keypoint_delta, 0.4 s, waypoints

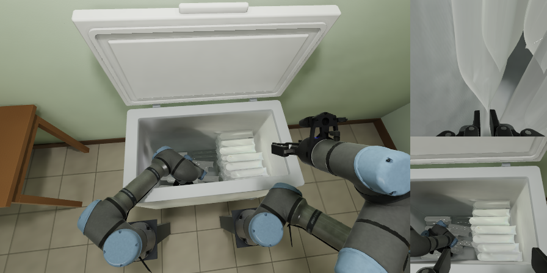R 292 561 213, -9 87 48, 99 3 12, 88. L -1 1598 184, 52 77 -37, -9 48 87, 14. Camera 1688, 5 92 39, 100 -5 0

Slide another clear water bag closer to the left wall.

L493505497486504490485508498
